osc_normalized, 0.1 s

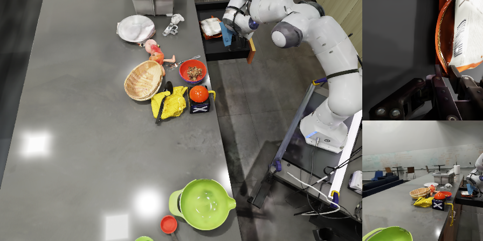R 673 -384 -74, 52 -39 -76, 60 -45 65, 13. Camera 281 767 1033, 24 -38 -89, -85 -53 0

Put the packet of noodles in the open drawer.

[0.000, 0.000, -0.017, 0.006, 0.004, -0.002, 0.99]
